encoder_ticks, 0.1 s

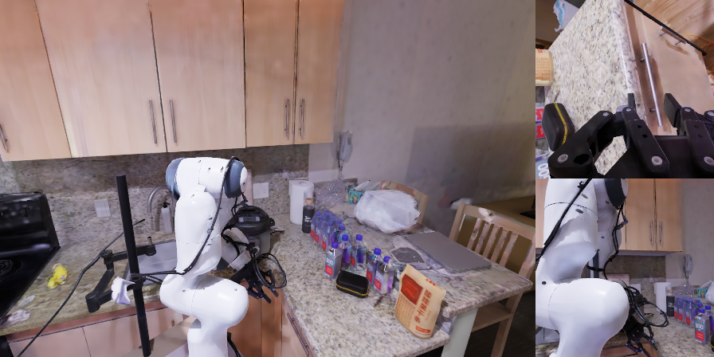R joints 28 0 10 -158 -59 123 46, 328 63 69, 26 -70 -67, -56 46 -69, 38. Camera -264 -537 836, 66 69 -29, 73 -69 0
2363,2053,2164,254,1375,3446,2569,38

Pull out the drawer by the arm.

2417,2345,2167,373,1194,3312,2851,37
